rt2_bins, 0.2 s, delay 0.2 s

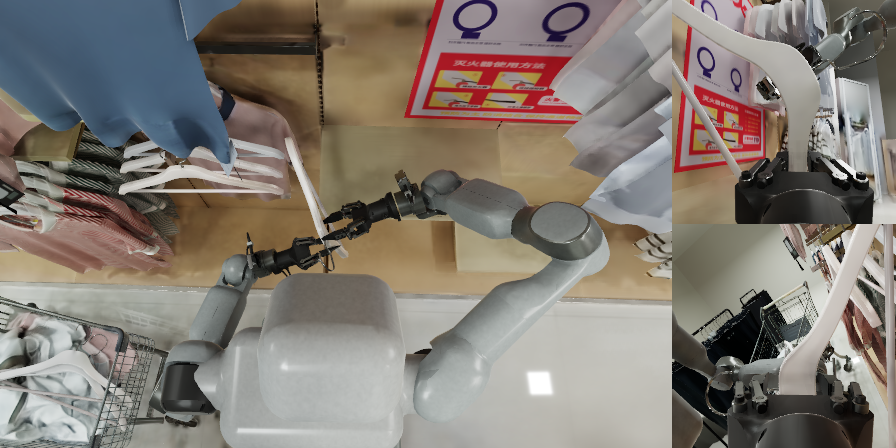R 363 -1 235, -28 93 -25, 84 10 -54, 64. L 364 -27 128, 25 -93 26, -96 -27 -3, 24. Camera -9 -47 1312, 34 2 -94, 2 -100 -1

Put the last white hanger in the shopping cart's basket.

0 133 113 139 128 128 128 69 128 128 128 128 128 128 255
